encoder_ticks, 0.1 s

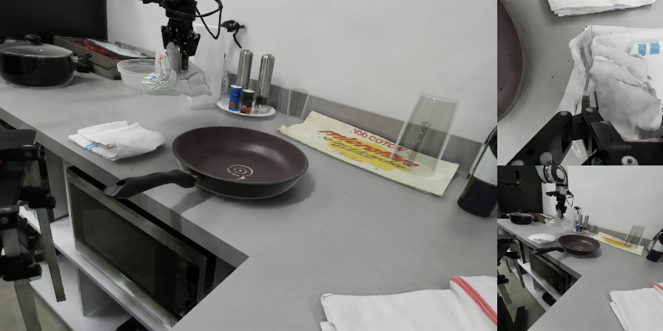R joints 24 24 10 -112 -6 135 14, 515 341 190, -1 0 -100, -40 92 0, 42. Camera 302 -526 343, 43 79 -43, 90 -41 14
2321,2318,2158,776,1978,3585,2207,42

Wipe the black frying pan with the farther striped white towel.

2345,2332,2170,805,1970,3568,2222,2
